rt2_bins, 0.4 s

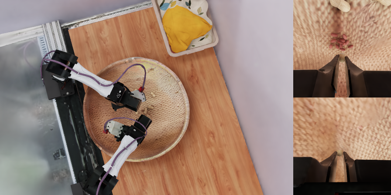R 239 -71 45, -29 20 -94, 58 81 0, 12. L 222 95 51, 8 -2 -100, -4 -100 1, 12. Camera 282 -125 1493, 6 14 -99, 96 -28 2

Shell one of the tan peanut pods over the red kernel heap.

0 128 128 122 128 128 128 231 139 120 127 130 161 129 234
